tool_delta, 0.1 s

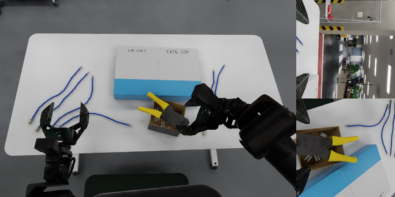R 162 730 251, -52 82 25, 43 0 90, 84. L -240 703 300, -2 0 100, 100 -5 2, 95. Camera 862, 6 92 40, 100 -6 0

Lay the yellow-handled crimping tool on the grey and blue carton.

R494498521501500499501
